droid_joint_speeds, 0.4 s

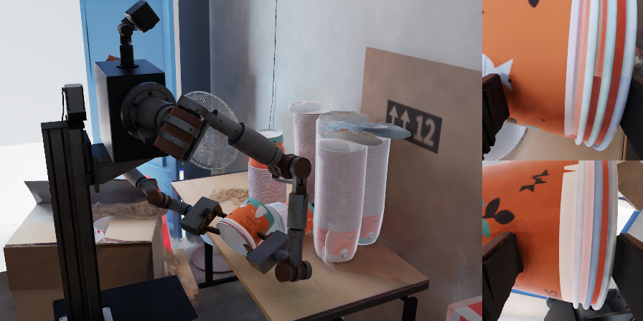R joints -36 81 -98 -65 -91 95 -38, 298 -269 115, -15 98 -14, -88 -20 -43, 57. L joints -66 -105 143 -78 -7 -16 59, 238 -108 118, 52 -86 -4, -79 -45 -42, 63. Camera -334 -1717 992, 35 87 -34, 93 -37 0

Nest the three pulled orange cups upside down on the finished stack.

[-0.08, -0.06, 0.11, 0.10, -0.06, 0.12, -0.68, 0.22, -0.02, 0.00, 0.01, 0.11, 0.15, -0.21, 0.54, 0.16]
